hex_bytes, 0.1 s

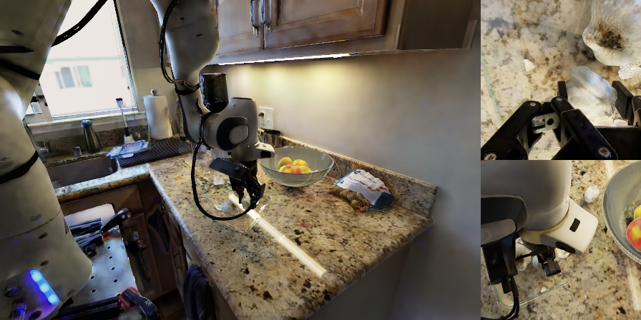R 1 433 682, 0 100 0, -73 0 69, 49. Camera 464, -2 37 93, 100 5 0

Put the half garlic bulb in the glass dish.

8008008008008008004AB
